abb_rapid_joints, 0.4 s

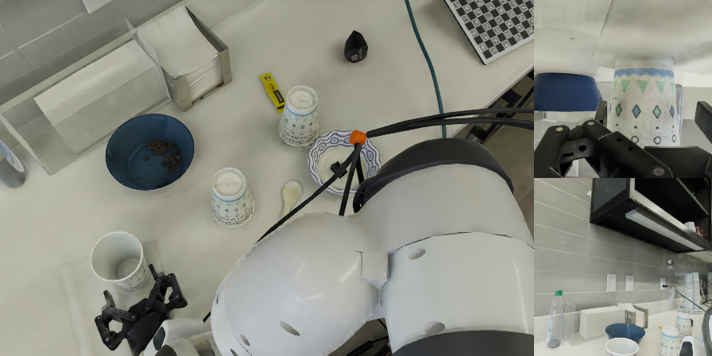R joints 4 17 43 -144 -116 114 150, 482 284 53, 91 -14 -39, 14 99 -4, 84. Camera 165 233 882, 34 -29 -89, -64 -77 0
MoveAbsJ [4.5,17.1,42.8,-144.0,-116.4,114.0,150.5], vmax, fine, tool0;
g_MoveTo 83.5;

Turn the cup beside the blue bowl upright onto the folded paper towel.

MoveAbsJ [5.6,2.1,48.2,-150.0,-104.0,119.5,138.1], vmax, fine, tool0;
